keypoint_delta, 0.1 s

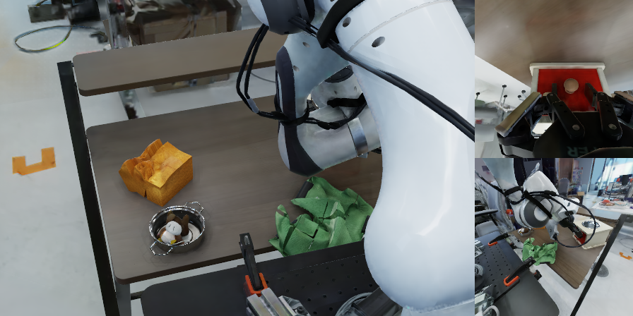R 199 834 1096, 14 80 59, -97 0 23, 50. Camera 898, 0 65 76, 100 0 0

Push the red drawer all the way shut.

R499495494536506484460506502
